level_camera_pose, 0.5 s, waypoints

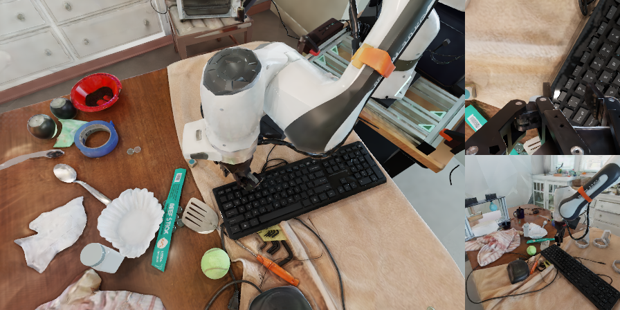R 10 556 233, 2 100 2, 73 0 -68, 40. Camera 638, 1 88 47, 100 -1 0
R502639308502600502573500432040

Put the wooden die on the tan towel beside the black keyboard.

R474643326500600500575500433040
